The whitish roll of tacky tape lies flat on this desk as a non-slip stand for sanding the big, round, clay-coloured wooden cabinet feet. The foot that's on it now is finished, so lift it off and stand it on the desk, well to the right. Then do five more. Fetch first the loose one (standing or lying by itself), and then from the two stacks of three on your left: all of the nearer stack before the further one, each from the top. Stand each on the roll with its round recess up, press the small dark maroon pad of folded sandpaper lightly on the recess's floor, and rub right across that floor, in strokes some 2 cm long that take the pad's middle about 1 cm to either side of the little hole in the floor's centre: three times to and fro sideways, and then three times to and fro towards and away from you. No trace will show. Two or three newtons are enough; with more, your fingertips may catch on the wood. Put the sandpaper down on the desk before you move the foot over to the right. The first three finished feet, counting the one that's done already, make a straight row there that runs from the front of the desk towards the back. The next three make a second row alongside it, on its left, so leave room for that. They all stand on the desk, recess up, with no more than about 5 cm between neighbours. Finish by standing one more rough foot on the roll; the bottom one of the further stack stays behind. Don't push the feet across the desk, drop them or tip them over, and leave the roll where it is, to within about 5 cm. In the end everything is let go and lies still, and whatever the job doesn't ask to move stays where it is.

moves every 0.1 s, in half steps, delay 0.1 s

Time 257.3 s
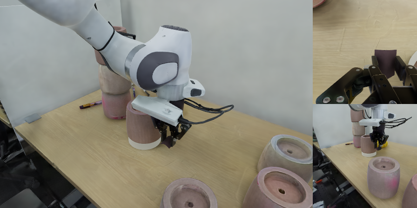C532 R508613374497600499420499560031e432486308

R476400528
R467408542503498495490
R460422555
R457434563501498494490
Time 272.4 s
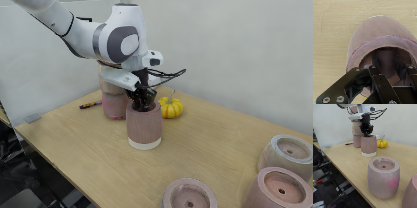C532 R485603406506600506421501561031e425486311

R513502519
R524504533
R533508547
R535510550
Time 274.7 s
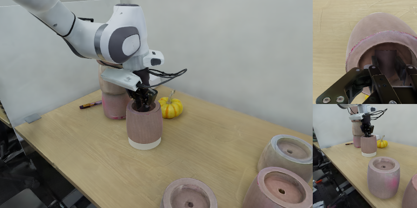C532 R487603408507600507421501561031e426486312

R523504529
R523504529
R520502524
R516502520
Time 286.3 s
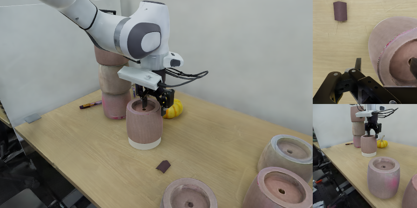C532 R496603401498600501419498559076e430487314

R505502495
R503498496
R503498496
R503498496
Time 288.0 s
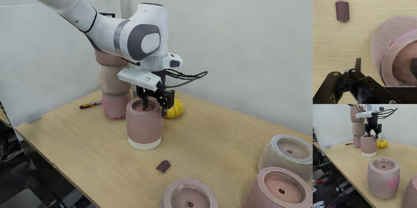C532 R497604400500600500420500560076e431488314

R498498500502498500460
R498498500502498500460
R498498498500498502460
R498498498500498502460
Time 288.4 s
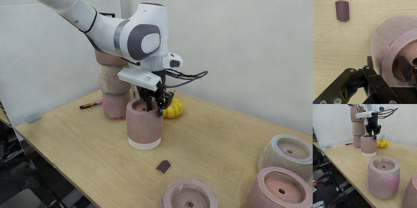C532 R497603401500600500420500560040e431488314

R498498498500498502464
R496498497500500502477
R496500497500500502478
R496490497500500502478
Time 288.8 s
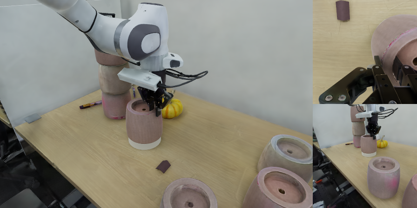C532 R497603401501600500420500559023e431488314

R496480497500500502478
R496466497
R496452497
R496452499
R500454502
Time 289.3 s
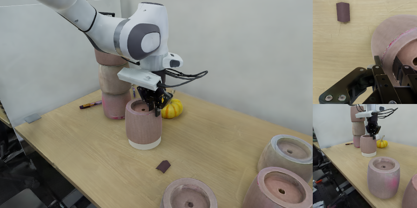C532 R497603400500600499419500559023e430487314

R503456507
R504462509
R504464509
R504466509
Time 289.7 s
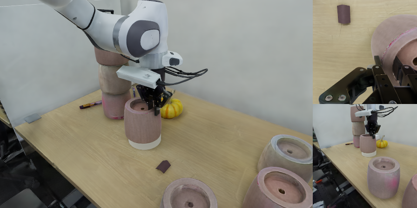C532 R496601399500600499419500559023e430487313

R504468509
R504474509
R503486507
R501498504
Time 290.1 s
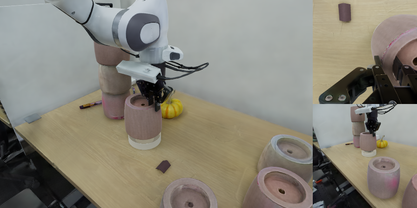C532 R497598400500600500419500559023e429487312

R500506502
R500510502
R500510502
R500510502
R513508488
R527508477
R545508456
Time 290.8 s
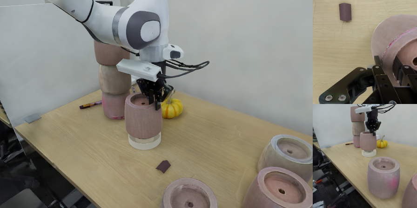C532 R498597399500600500420500559023e429486311

R560506443
R566504436
R566502434
R564502435
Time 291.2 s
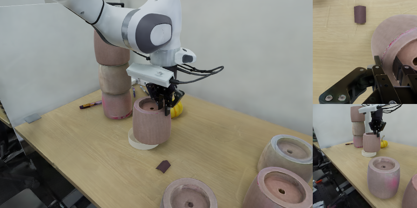C532 R507597391500600499420501560023e430486310

R562502437
R559502438
R559502438
R561502439
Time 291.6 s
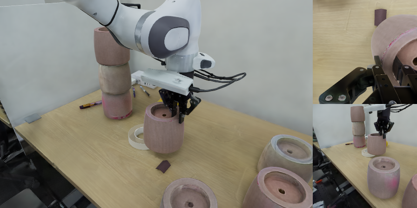C532 R517597381500600499420500560023e432486308

R563502439
R565502440
R569504442
R570504445
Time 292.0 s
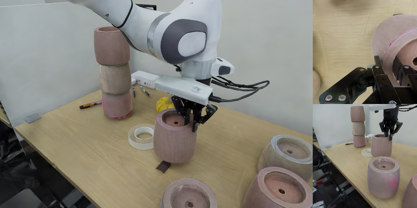C532 R526597370500600500420500560023e434486307

R574504445
R576502446
R576502446
R576504446
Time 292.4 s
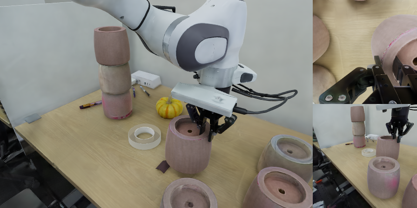C532 R535597360500600500420500560023e437487306

R576506446
R572514447
R569520451
R551518469
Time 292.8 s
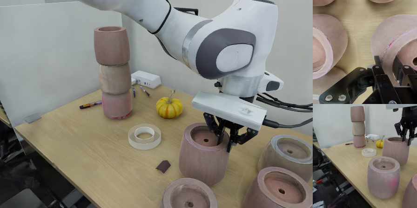C532 R545597350501600500420500560023e441489306

R541528480
R533536488
R524532494
R521536498
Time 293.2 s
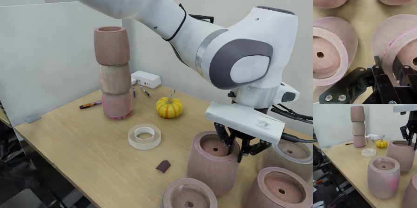C532 R550600345500600500420500560023e445490307

R520534502
R517532505
R515526505
R513524505
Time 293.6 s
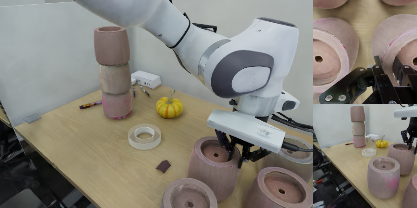C532 R551605345498600499420499560023e447492309

R511522504
R511522504
R509520504
R509522504
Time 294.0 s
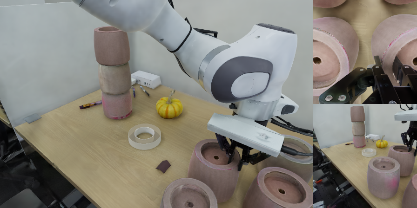C532 R551608345499600499420499560023e448493310

R507522504
R507518504
R507514504
R505510503
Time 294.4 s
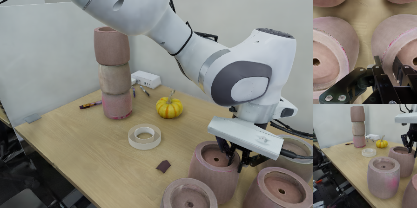C532 R552610345499600499420499560023e449493310

R505508503
R505506503
R505506503
R504506503
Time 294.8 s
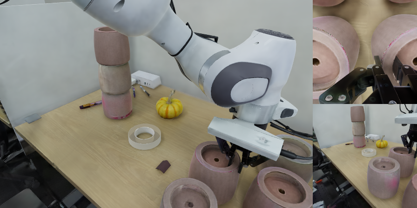C532 R552610345499600499420499560023e450493311

R502506500
R500506500
hold
hold
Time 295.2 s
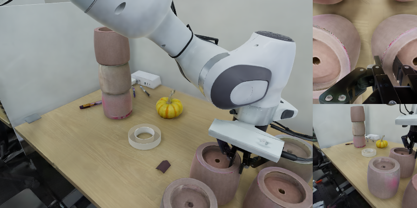C532 R553611345500600500420500560023e450494311

hold
hold
R498500502500500500532
R498498502500500500532
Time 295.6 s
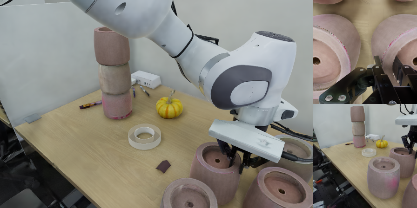C532 R553611345500600500420500559023e450494311

R498498502500500500532
R498500502500500500523
R495486497500500502511
R495470495
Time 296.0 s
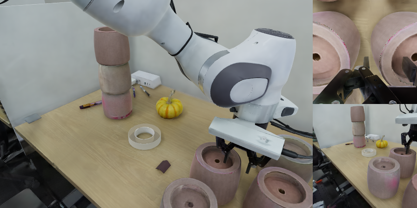C532 R553609346501600501419500559054e449493310

R490444500
R483424503
R468418518
R455422530
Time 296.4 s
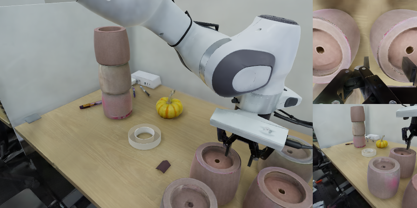C532 R553602347501600503419499559054e447492309

R443436542493502503500
R437448549491504502500
R435458550489504502522
R434464546489504502522
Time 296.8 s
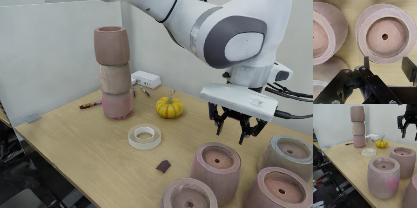C532 R547591356500600506418497558054e441489306

R435466542487504502522
R433466540487504502509
R433466538488504500500
R435466540488504500500
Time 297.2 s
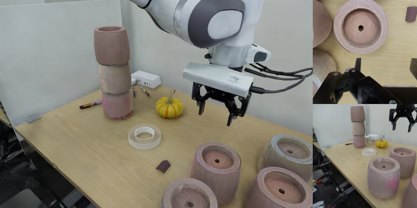C532 R539585365500600506418496558076e437487306

R435466538488504500500
R435466538488504500500
R439466539488506500500
R441464539488506498500
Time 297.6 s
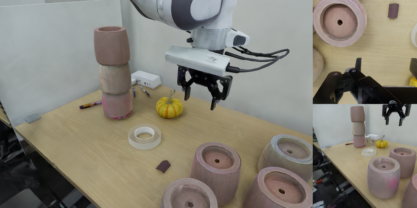C532 R529579375499600506418496557076e433486305

R445464540486506497500
R447462542486504497500
R447462542486504497500
R451462543488506498500
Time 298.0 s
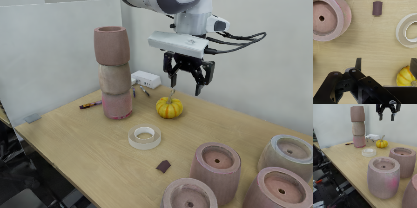C532 R520573384499600506418496557076e429485304

R451462543488506498500
R453462544488506498500
R453462544488506498500
R452462546489506496500
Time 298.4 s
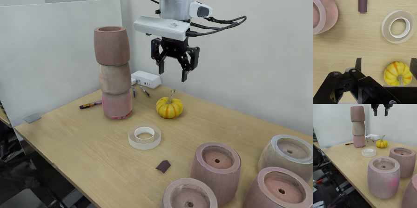C532 R510565395498600506418495557076e427485305

R454464546487506495500
R454464548487506495500
R456464548487506495500
R459466551489508496500
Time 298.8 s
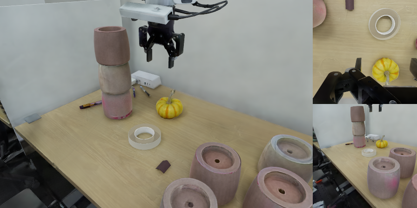C532 R500558404498600506418495556076e426485306

R463468552489508496500
R467472555487508495500
R468474559487508495500
R469476563487506495500
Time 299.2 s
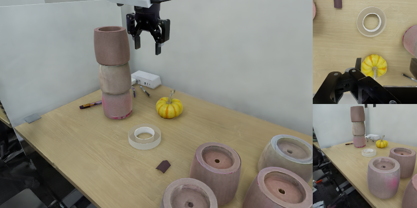C532 R491551412498600506418495557076e425485308

R469478565487506495500
R471478566487508495500
R471476566487508495500
R470476567487508493500
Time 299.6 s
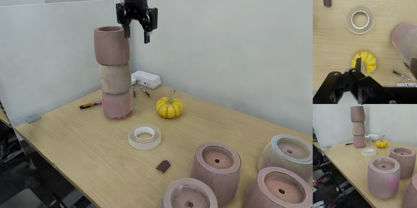C532 R482545421497600506417494556076e425486313

R470474567489508494500
R470476569489508494500
R470476569489508494500
R472476570489508494500
